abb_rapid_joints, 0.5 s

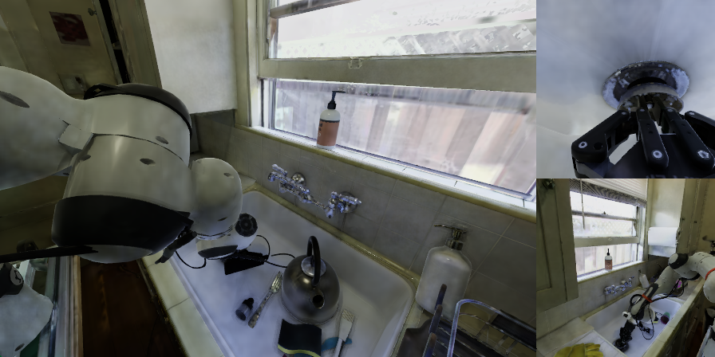R joints -44 77 34 -114 -15 177 -88, 524 89 -159, 13 54 -83, -94 33 6, 15. Camera 236 -464 501, 58 67 -46, 76 -65 2
MoveAbsJ [-44.3,77.4,34.5,-113.6,-15.1,177.1,-87.8], vmax, fine, tool0;
g_MoveTo 14.9;

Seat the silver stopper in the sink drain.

MoveAbsJ [-45.7,82.8,34.9,-109.4,-16.1,175.9,-91.6], vmax, fine, tool0;
g_MoveTo 0.0;
